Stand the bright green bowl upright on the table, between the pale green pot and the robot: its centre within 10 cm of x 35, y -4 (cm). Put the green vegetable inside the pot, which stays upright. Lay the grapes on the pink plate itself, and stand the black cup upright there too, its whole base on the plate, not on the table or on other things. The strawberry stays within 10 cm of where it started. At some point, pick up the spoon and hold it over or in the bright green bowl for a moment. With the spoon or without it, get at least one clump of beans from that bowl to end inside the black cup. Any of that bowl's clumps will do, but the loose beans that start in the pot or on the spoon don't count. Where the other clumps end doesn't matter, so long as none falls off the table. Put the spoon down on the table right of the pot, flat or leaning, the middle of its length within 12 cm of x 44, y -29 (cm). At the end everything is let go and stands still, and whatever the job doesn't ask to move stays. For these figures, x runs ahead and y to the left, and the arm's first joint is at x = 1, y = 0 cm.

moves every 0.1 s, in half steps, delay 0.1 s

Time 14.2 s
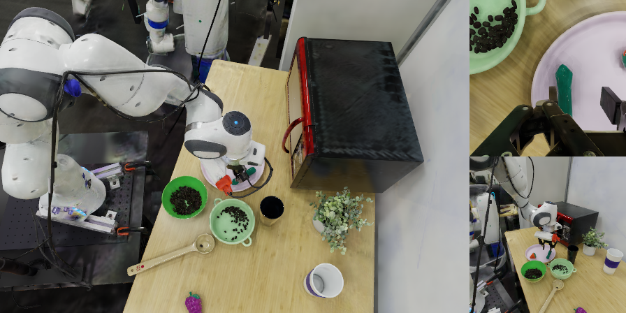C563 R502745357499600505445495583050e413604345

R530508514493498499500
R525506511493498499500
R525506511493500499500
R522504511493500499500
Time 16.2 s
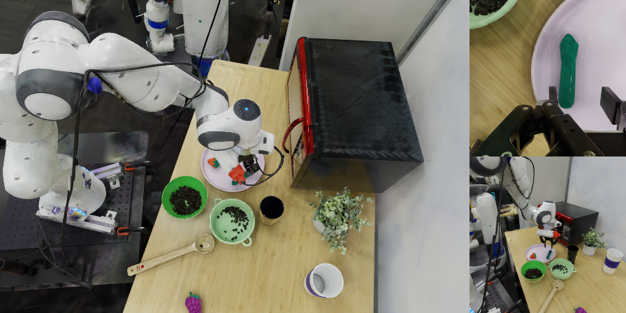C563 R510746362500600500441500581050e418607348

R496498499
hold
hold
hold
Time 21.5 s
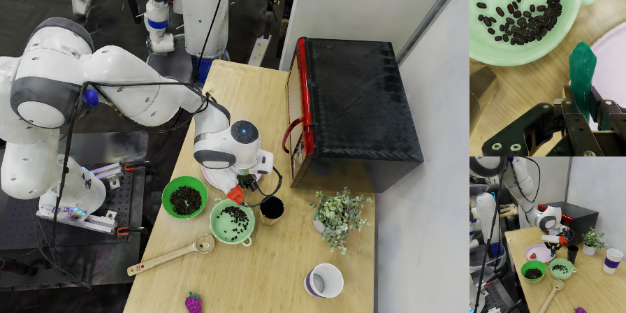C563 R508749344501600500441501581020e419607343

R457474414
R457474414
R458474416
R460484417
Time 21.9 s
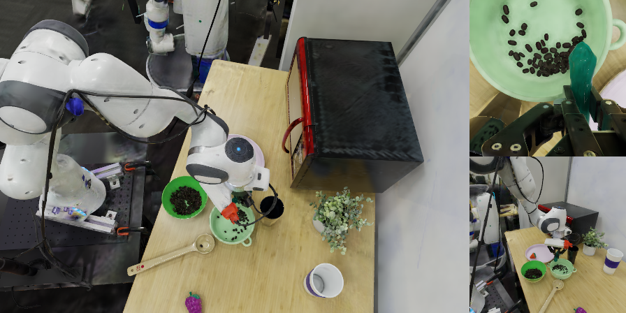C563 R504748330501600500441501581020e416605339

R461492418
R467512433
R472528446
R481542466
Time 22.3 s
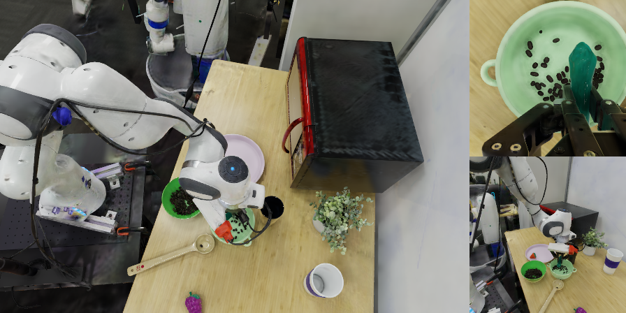C563 R500749319500600500441500581020e416605336

R490550481
R496540489
R501538496
R503532497
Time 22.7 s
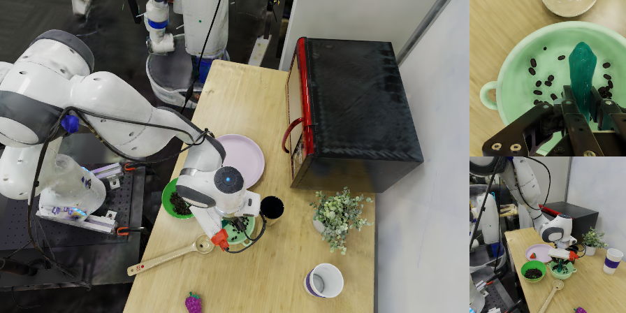C563 R498755317499600500441500581020e418607335

R507524498
R507522498
R508520499
R508520499
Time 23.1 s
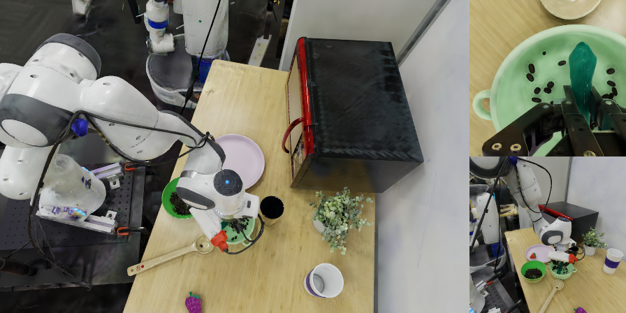C563 R497759317499600500441500581020e421609335

R510520498
R510522498
R510518498
R513512497
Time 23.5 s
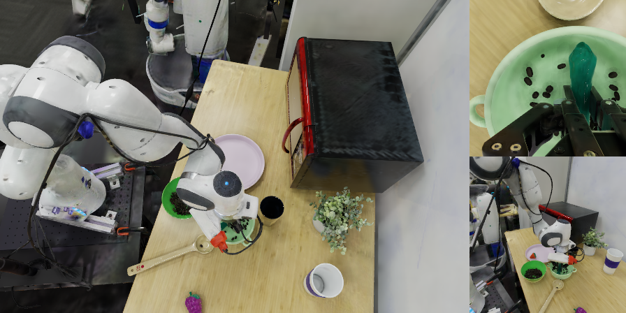C563 R497761317499600500441500581020e422610335

R513506497
R514502499
R513500497
R513502497
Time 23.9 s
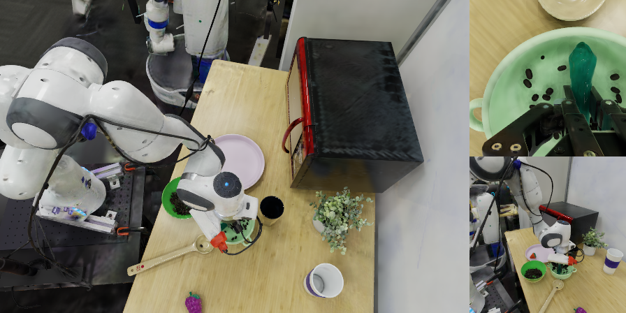C563 R497762317500600500441500581020e423610334

R510502498
R507502498
hold
hold
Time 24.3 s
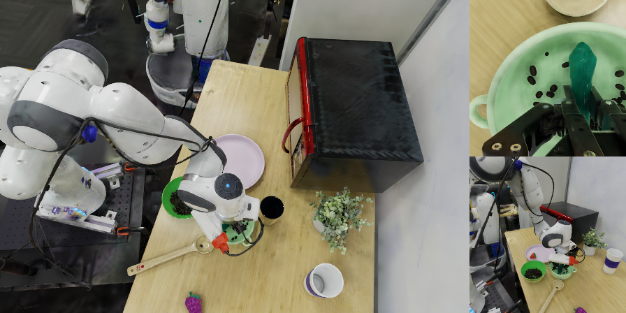C563 R499763316500600500441500581020e424611334

hold
hold
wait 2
R497500500500500500518
R497500500500500500518
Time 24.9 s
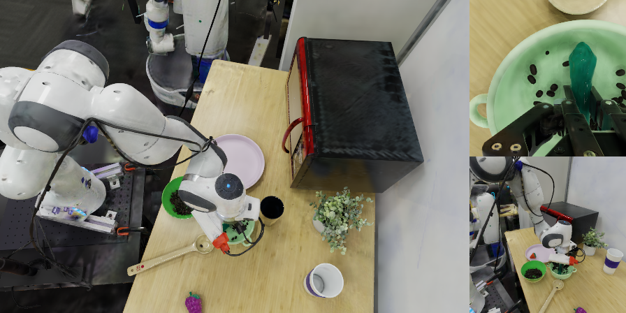C563 R499763316500600500441500581020e424611334

R497500500500500500518
R497500500500500500510
hold
hold
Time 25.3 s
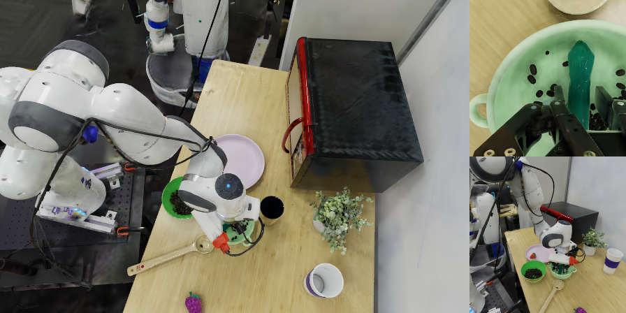C563 R499763316500600500441500581038e423610334

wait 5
R497472500
R496444499
R481422492499502502500
R463406485500504503500
R435414472499508504500
R414430465499514504500
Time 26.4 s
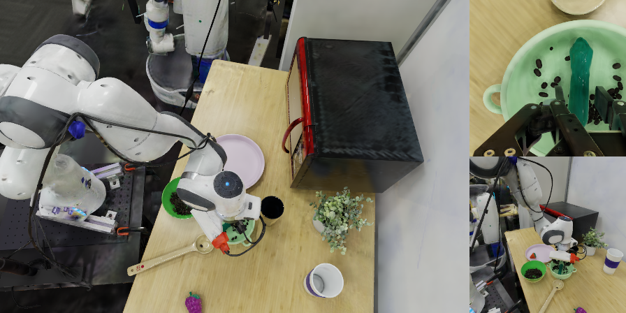C563 R498754314502600501442500582038e418606333

R400452461499516504500
R394468458499518504500
R394476458499518504500
R400480458499518502500
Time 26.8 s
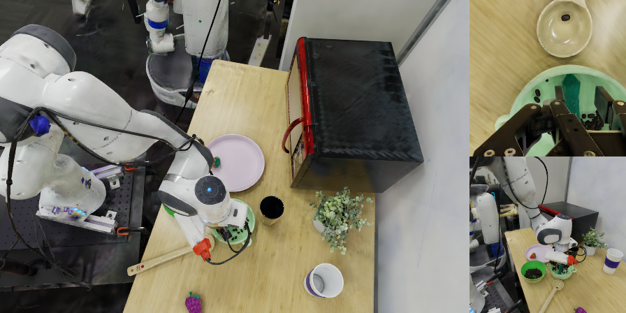C563 R485750308500600501448499586038e409601332

R405480457497518500500
R408480457497518500500
R412480458498518499500
R417478462497518497500
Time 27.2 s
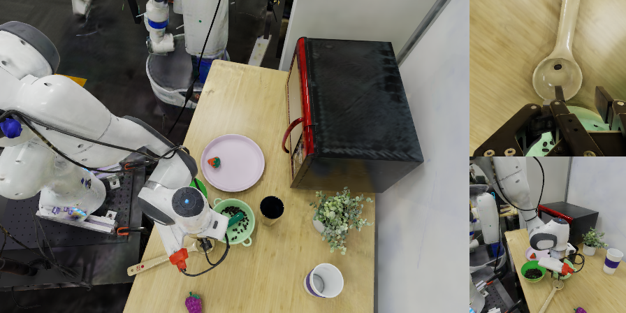C563 R472750301499600501455498589038e402598331

R442480475497512497500
R450480479497510497500
R457480483497510497500
R466482485497510497500
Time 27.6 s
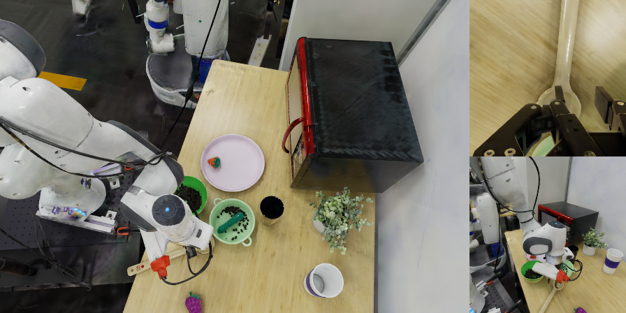C563 R464749297499600501459499591038e397596329

R466484485498510499500
R469484484498510499500
R473484485498508499500
R475484487497508497500
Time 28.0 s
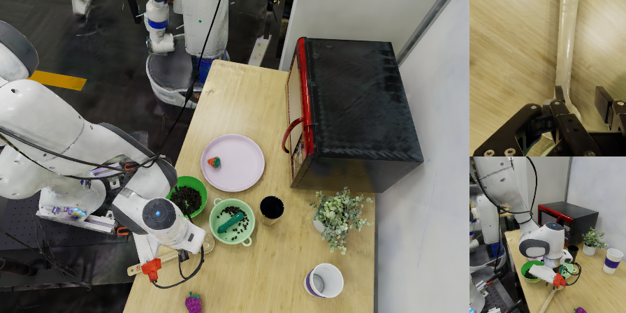C563 R460749295499600501462498592038e395596329

R478484489497508497500
R478484489497508497500
R484486492497506497500
R484486492498506499500
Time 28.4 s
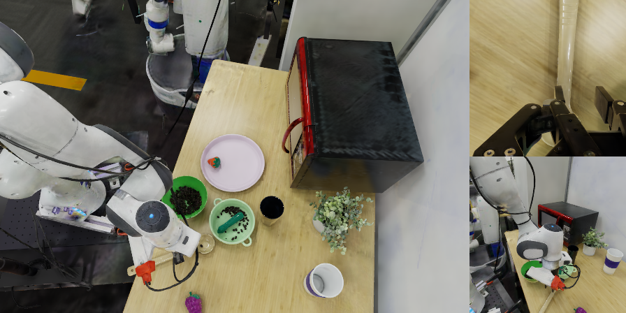C563 R457749293499600501464499593038e393595329

R484486492498508499500
R485486490498508499500
R488486493498506499500
R491484495
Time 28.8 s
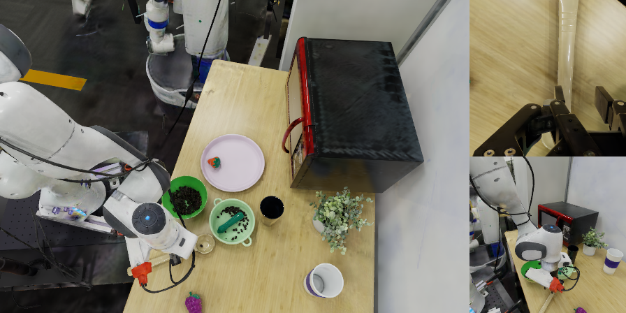C563 R455749292499600501465499594038e392595328

R494486498
R495486496
R495486496
R495486496
R496488499
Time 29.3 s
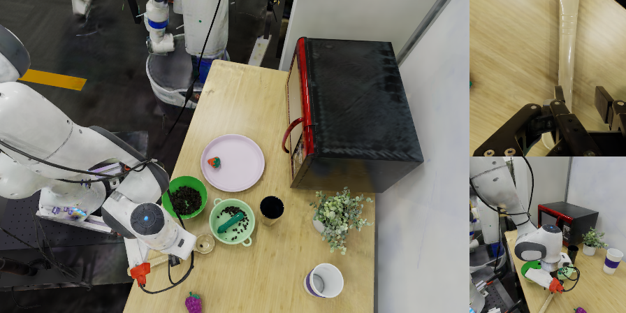C563 R455748292499600500465499594038e391595328

R499490502
R497494503
hold
hold
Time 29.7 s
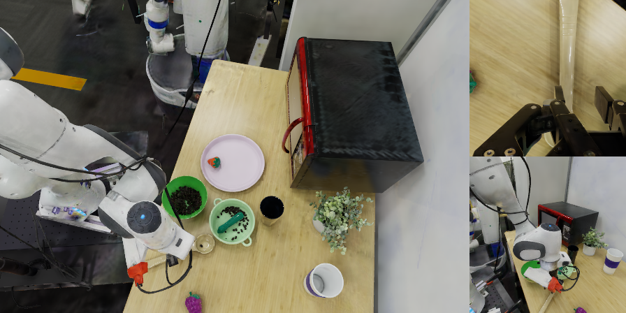C563 R454747292500600500467500594038e389594329

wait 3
R504524495
R505546491500498500500
R507564488
R510574485
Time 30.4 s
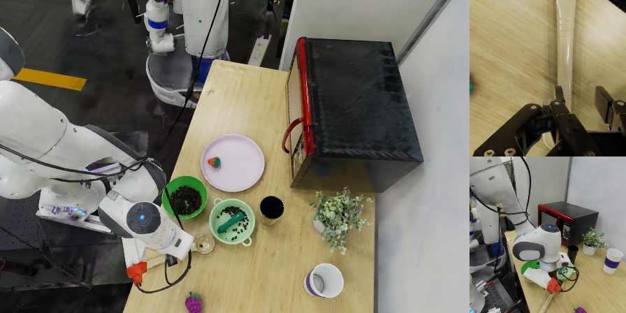C563 R453749292500600501468499595038e391595328

R510562485497494500500
R514556486497494500500
R517550486497494500500
R519542487
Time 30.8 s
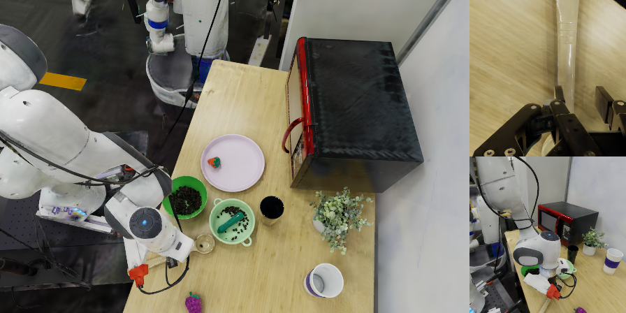C563 R453756292499600501468499595038e398597327

R516540484
R514538483
R513536485
R513530485
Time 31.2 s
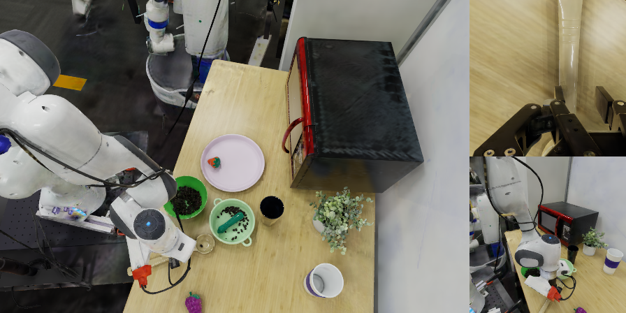C563 R453760292498600501467498594038e404599327

R512530486
R513532487
R513530487
R512526486
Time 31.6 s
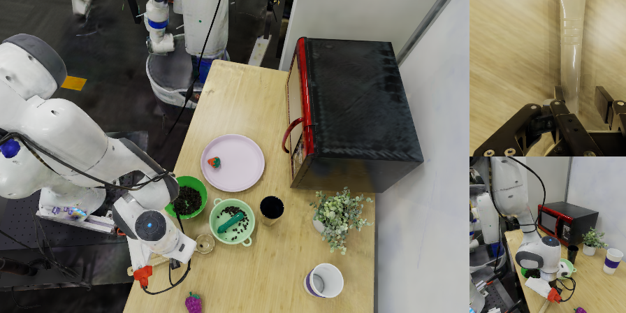C563 R453762292498600501467498594038e406600326

R512522486
R512518486
R513516487
R512516489
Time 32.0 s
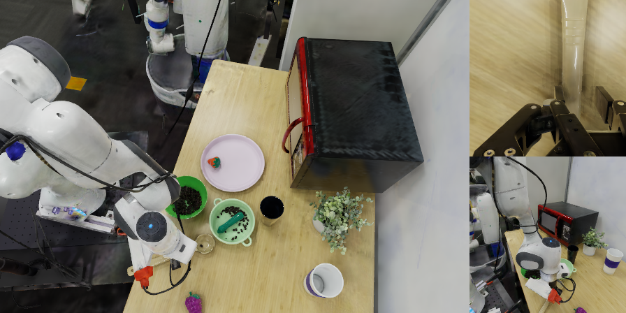C563 R454763291499600501467499594038e408601326

R509514489
R505512494498498499462
R503508497498498499462
R501502498500500500466
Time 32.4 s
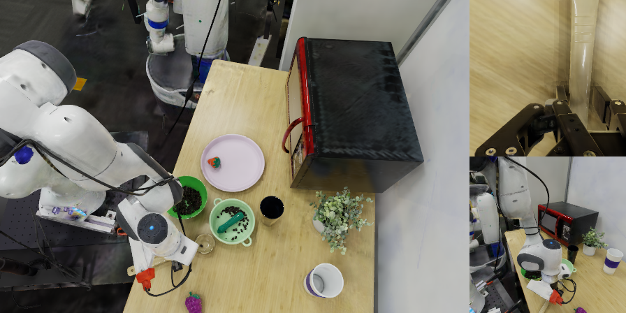C563 R455765290500600500466500594024e410603325

R500498500500500500476
R500496500500500500480
R500496500500500500480
R499496502500500500480
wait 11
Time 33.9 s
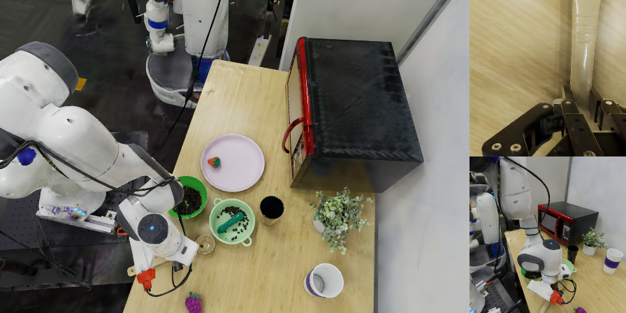C563 R455765290500600500465500594020e410603325

hold
hold
hold
hold
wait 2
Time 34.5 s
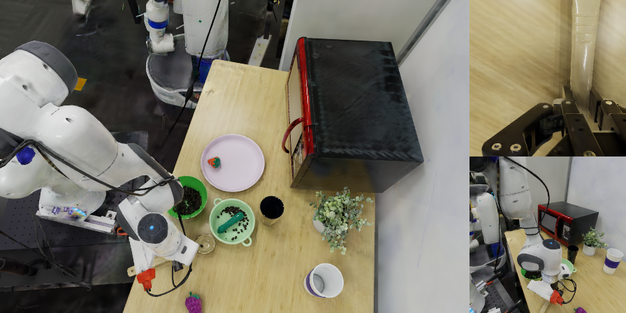C563 R455764290500600500465500594020e410603325

hold
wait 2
R500474500
R500448500
R502424501
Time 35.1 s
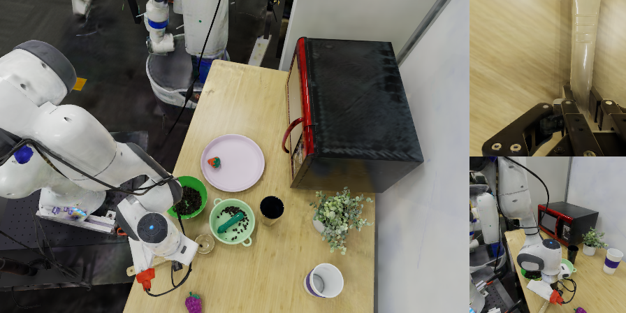C563 R455763290499600499465500594020e408602325

R503406505
R500402516
R498400524
R495414540500492500490
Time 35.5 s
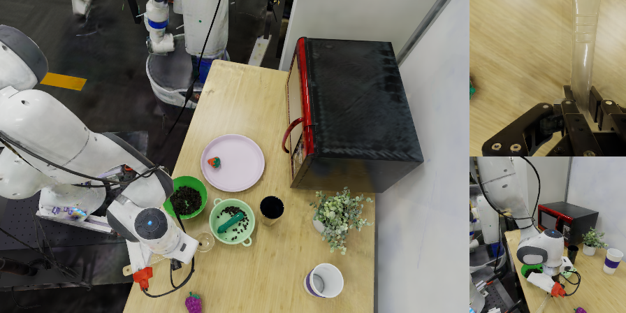C563 R455750290498600499465500594020e394596328

R495426550499482504490
R495446566497470510490
R497460576494462513490
R498474584490458515490
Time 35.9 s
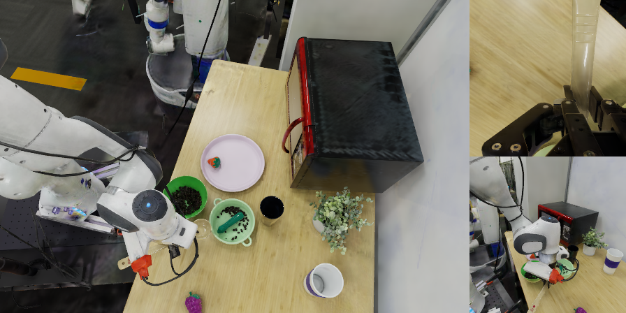C563 R453741297494600498455499589020e382593330

R498484587488456514490
R498488584488460514490
R498490577490462512490
R499490567489466509490
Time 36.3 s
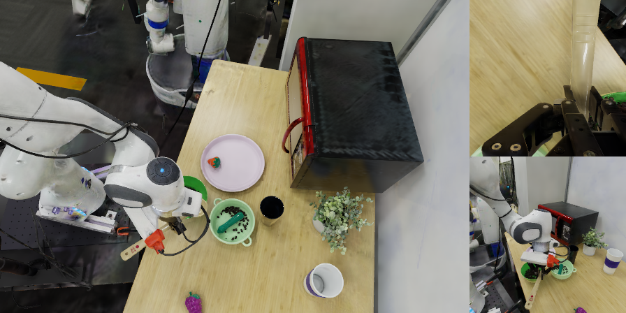C563 R452739310488599491437499577020e377592333

R501490558491470508490
R504492539492480506490
R503492534493484505490
R504494529495486503490
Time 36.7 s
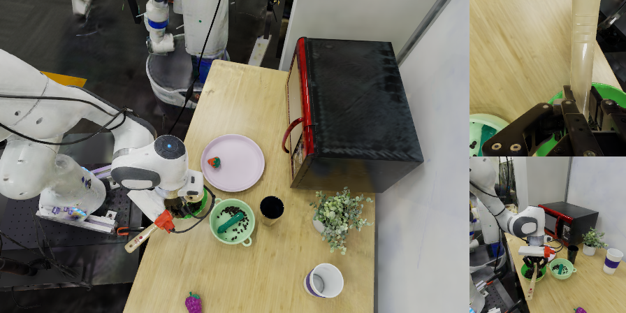C563 R451738318485597484426499567020e376592335

R507494526495486503490
R507494526496488502490
R505496525496488502490
R505496525496490502490
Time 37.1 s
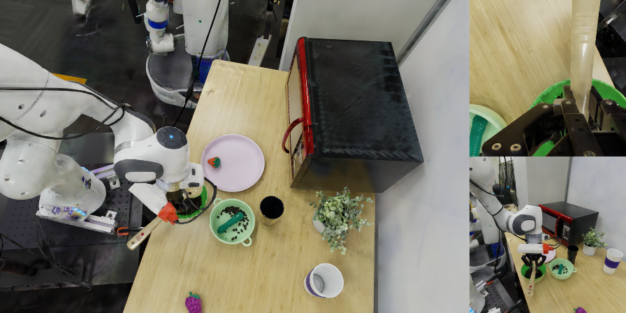C563 R451738321484597481422500562020e376592336

R505496525496490502490
R504496527496488502490
R505496522496490502490
R506496518497494500490
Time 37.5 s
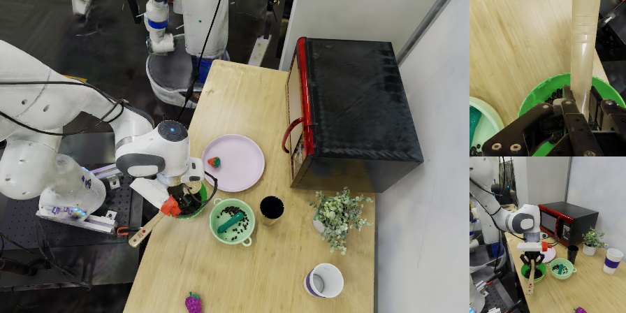C563 R451738324484596479419500559020e376592336

R507496511
R506496508
R506496508
R506496508
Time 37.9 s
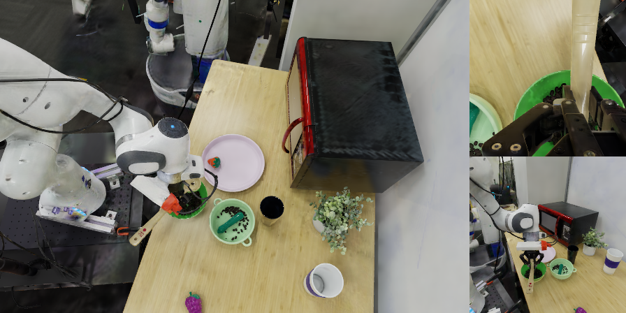C563 R451738325484596478418500558020e376592337

R505498507
R505498504
R504498501
hold
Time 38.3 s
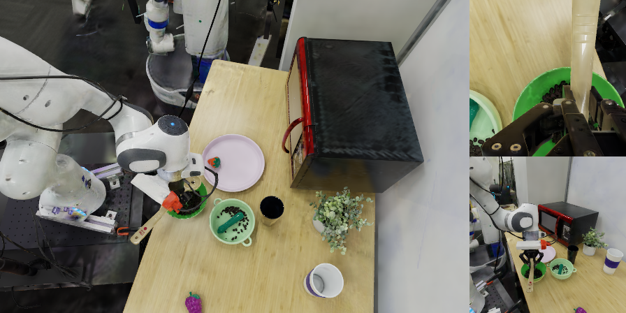C563 R451737326485596477418501557020e375592337

hold
hold
hold
hold
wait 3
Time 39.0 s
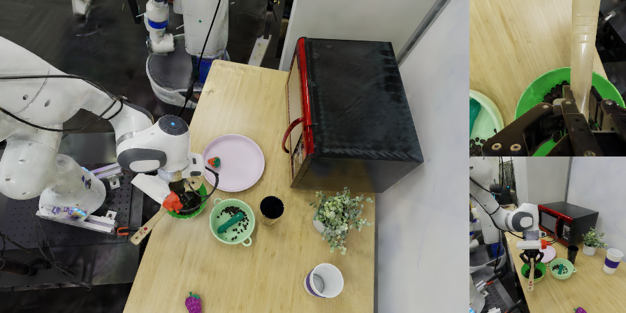C563 R452737325485596477418501557020e375592337

hold
R505494497503508500490
R512486492506518499490
R524490471508530496490
R533498452508540494490
R535514433509544492490
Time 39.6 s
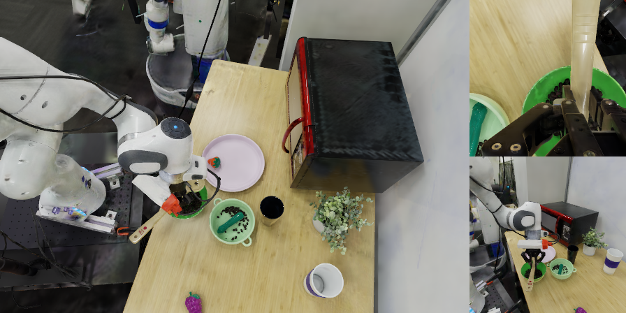C563 R454735324484597481424500565020e376592337

R539526426509546492490
R543538427508548491490
R547542428507550488490
R549546426506550487490
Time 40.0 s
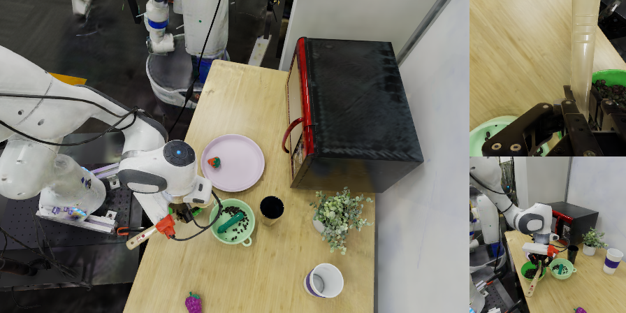C563 R458736314484598490441499581020e380592335

R549546426506552487490
R548544423503552487490
R550544422502552486490
R548544420502552486490
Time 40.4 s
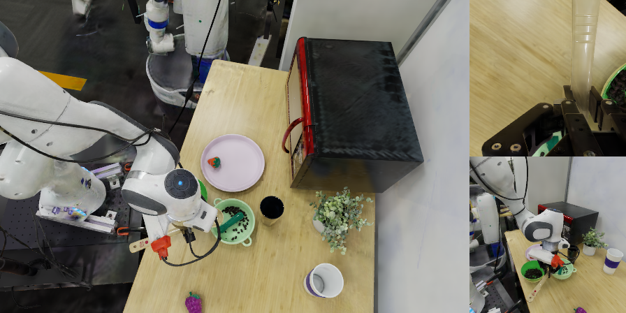C563 R463740304488599497464498593020e389594332

R545544421499552486490
R543548424499552486490
R539554428496552486490
R533562436496542489490
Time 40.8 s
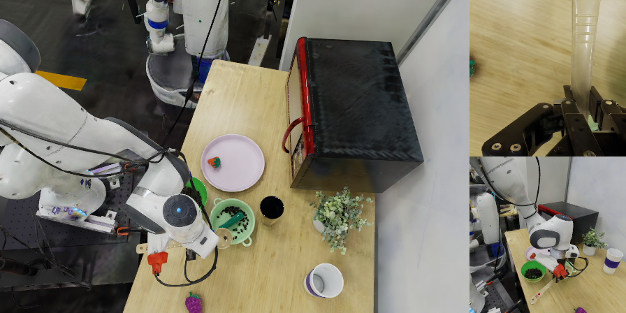C563 R470745293496600502493498600020e398597329

R527570442495532493490
R521574453495518496490
R516572462494510498490
R513558472494504498490
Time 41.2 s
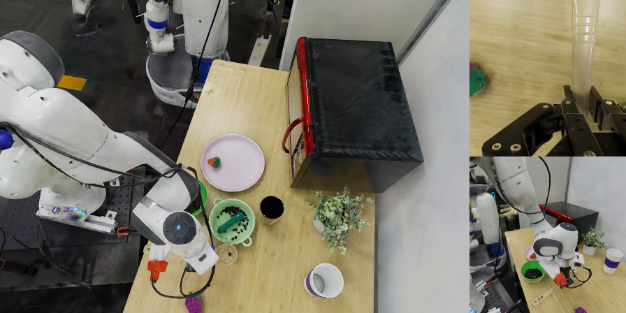C563 R473752288499600502507498600020e406601327

R509552476
R507544480495496496490
R504538480495496496490
R502536478496496499490
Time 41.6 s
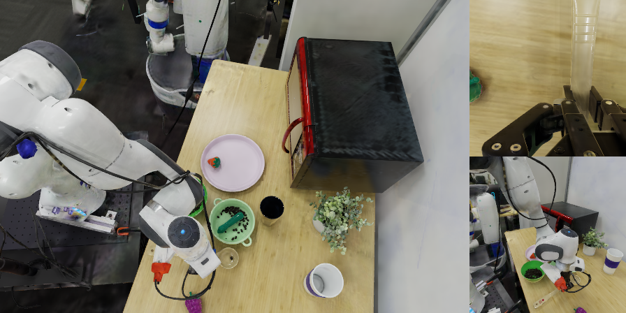C563 R474758288499600502509498600020e412604326

R501534480496496499490
R503534481494496498490
R503528481495496496490
R500528482495496496490
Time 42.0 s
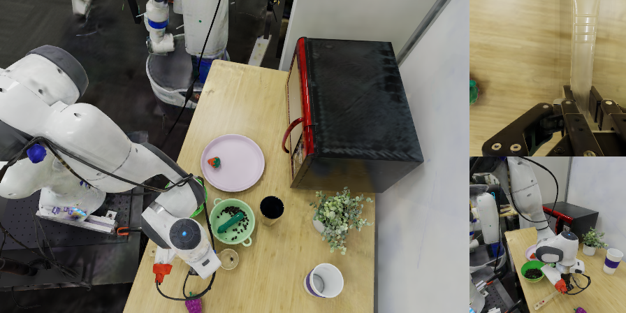C563 R474761288499600502509498600020e414605325

R500528482495496496490
R500526482494496498490
R500524482496496499490
R500520482496496499490
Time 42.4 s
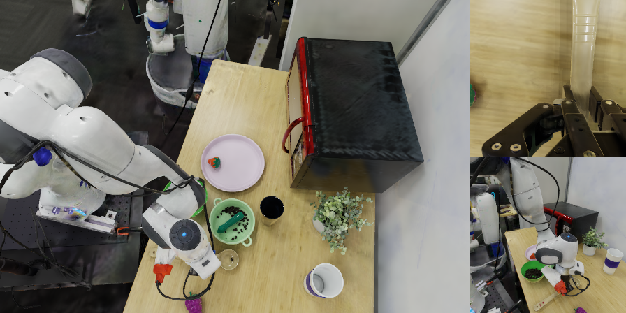C563 R474763288499600502509498600020e415606324

R500516482497496497490
R500514482495496496490
R500512482495496496490
R498512483494496498490
